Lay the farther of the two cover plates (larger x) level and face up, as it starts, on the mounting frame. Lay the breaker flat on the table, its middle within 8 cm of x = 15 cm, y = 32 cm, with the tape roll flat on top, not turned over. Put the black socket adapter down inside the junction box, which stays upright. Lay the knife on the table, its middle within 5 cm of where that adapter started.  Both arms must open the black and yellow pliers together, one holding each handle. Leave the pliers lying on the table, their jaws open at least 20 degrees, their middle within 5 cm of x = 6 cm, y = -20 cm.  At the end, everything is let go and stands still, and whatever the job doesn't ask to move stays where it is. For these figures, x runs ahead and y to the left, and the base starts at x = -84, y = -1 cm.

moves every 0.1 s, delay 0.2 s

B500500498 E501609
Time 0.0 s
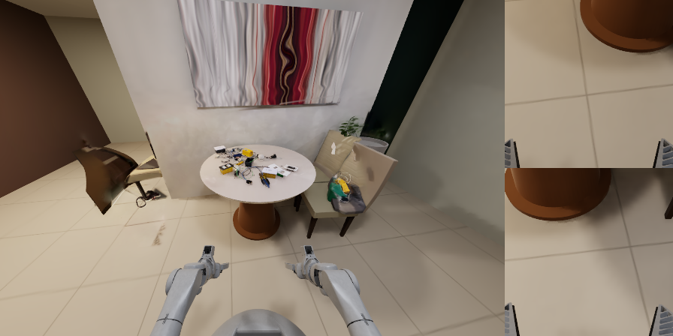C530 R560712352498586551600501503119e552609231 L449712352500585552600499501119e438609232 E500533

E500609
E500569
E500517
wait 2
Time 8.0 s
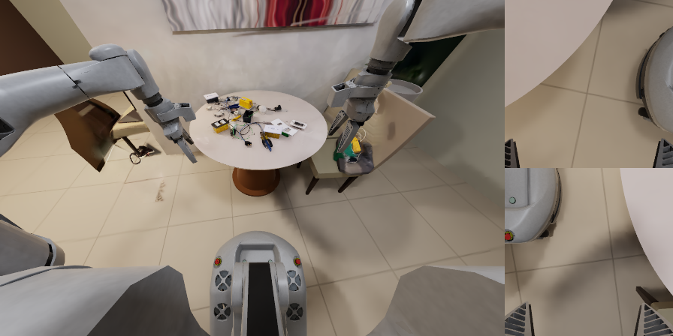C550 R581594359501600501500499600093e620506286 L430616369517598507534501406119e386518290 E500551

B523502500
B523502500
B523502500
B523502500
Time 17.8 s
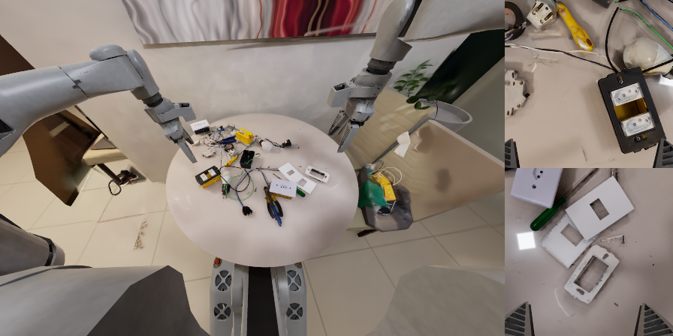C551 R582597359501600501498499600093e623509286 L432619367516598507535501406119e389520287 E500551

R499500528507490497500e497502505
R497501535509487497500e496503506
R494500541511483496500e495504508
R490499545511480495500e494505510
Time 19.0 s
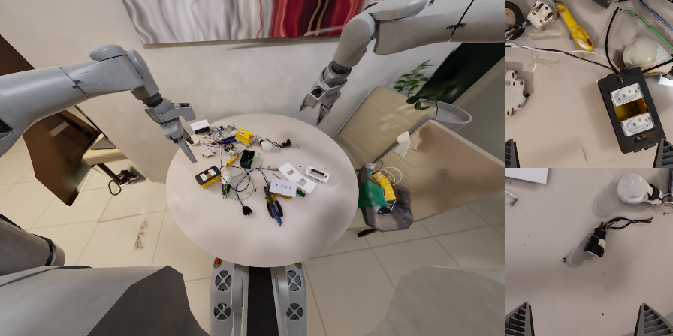C551 R565595403500590544427470561093e615515298 L432619367516598507535501406119e389520287 E500551

R458527497501467492500e487516514
R463533487499468492500e487517513
R468537479497469492500e487518512
R475541472495471491500e486519511
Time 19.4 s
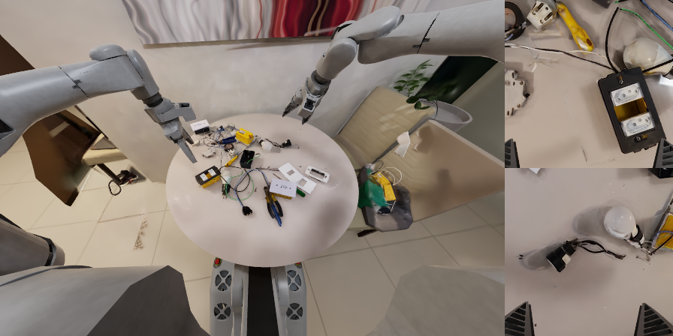C551 R548602407488588547405477520093e610520303 L432619367516598507535501406119e389520287 E500551

R483543465493473491500e486519511
R491544461491475491500e487519509
R500543458490477490500e487519508
R506541457489479490500e487518507
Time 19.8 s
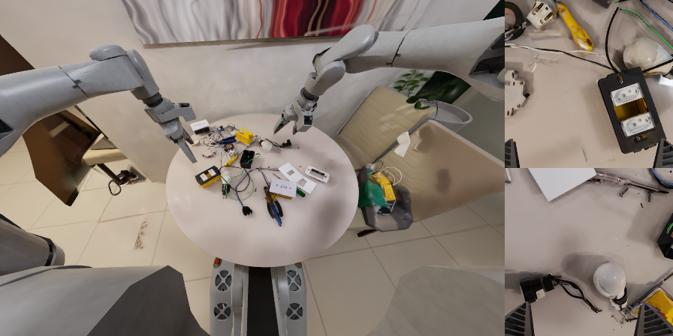C551 R539616396483592536402489482093e605527307 L432619367516598507535501406119e389520287 E500551

R512537457489481491500e488517506
R516532459489484492500e490517504
R518528462489487492500e490515504
R519524465490489492500e490514503
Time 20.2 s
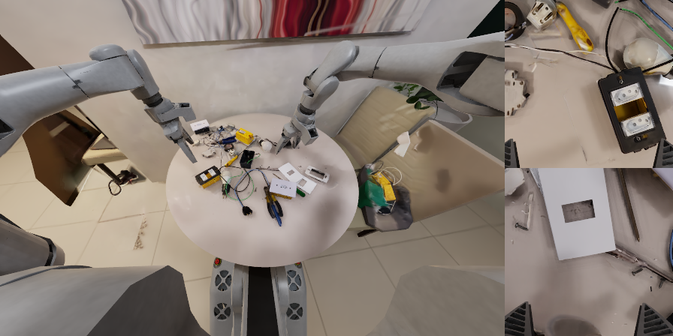C551 R543630381488598518410497456093e600533310 L432619367516598507535501406119e389520287 E500551

R518518471491491493500e492512502
R516514476493494495500e494509501
R512510482495496496500e496507501
R507506489497497498500e497505500
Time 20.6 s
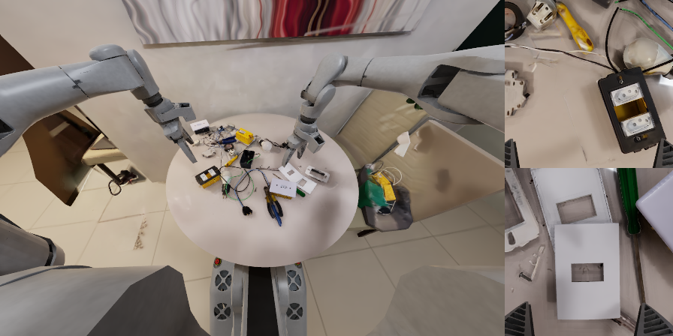C551 R550638369496600505417499444093e597538311 L432619367516598507535501406119e389520287 E500551

R504503495e498502500
R501501498
R502501499
R502501499
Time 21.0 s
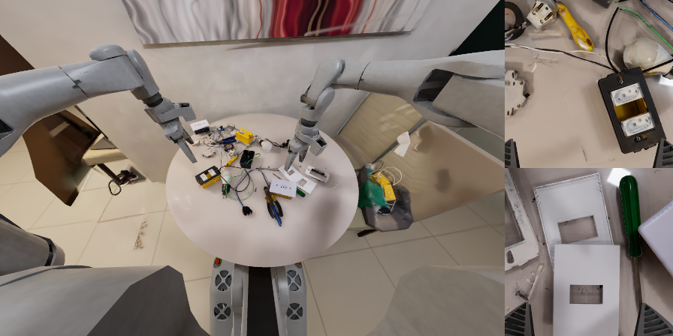C551 R552640365498600501419499441093e596539311 L432619367516598507535501406119e389520287 E500551

R502501500
hold
hold
hold
hold
